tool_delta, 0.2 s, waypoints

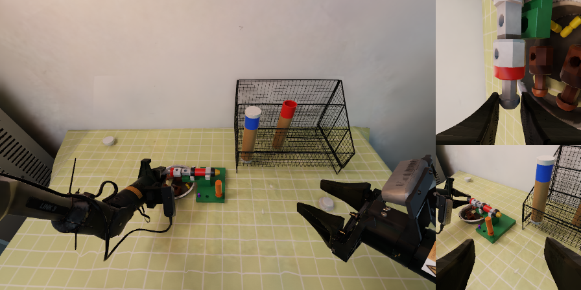R 171 310 159, -59 36 72, 79 4 62, 69. L -185 472 331, 20 48 85, -2 87 -49, 20. Camera 548, -2 73 69, 100 2 0

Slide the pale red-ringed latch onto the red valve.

R500500500500500500501 L505499502500500500496
